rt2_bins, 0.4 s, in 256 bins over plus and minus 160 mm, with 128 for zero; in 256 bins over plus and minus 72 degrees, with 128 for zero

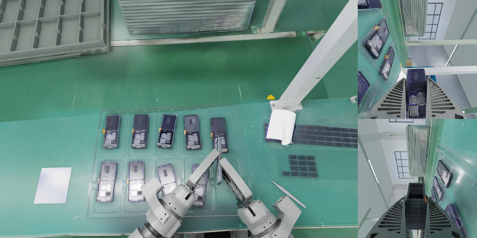R 509 3 110, 83 56 0, 0 0 -100, 52. L 533 31 109, 79 -62 0, 0 0 100, 49. Camera 383 89 732, 39 7 -92, 5 -100 -5

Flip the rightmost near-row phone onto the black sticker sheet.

0 128 128 128 128 128 128 166 128 128 129 128 128 128 120
